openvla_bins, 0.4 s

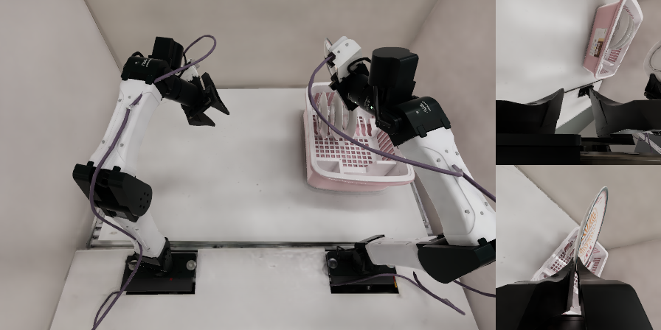R 236 -199 633, -26 -55 79, 73 -65 -21, 4. L -86 -140 701, 56 9 82, 75 -46 -47, 58. Camera 843, -1 -48 -88

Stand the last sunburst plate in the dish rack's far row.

212 109 132 88 102 180 0 128 128 128 128 128 128 162
